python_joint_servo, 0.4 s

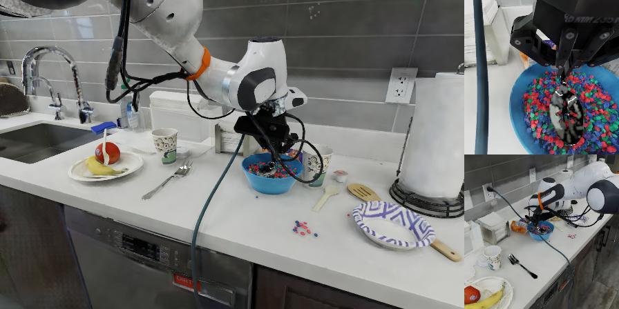R joints -3 36 1 -91 6 147 -14, 780 -25 75, 34 5 -94, 11 -99 -1, 9. Camera 149 -381 385, 70 59 -39, 64 -77 0
arm.servo_j([-0.054, 0.625, 0.013, -1.594, 0.098, 2.571, -0.238])
arm.gripper.move(0.009)

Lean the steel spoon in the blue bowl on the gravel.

arm.servo_j([-0.052, 0.652, 0.009, -1.554, 0.093, 2.547, -0.244])
arm.gripper.move(0.000)
